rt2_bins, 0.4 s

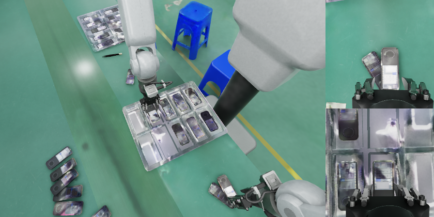R 375 -167 29, 1 11 -99, 99 -12 -1, 47. L 286 324 65, 7 -14 -99, -98 16 -9, 63. Camera 522 177 755, -25 -40 -88, -85 52 0

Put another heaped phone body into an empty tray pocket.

0 128 128 122 128 128 128 154 127 120 104 132 121 129 75
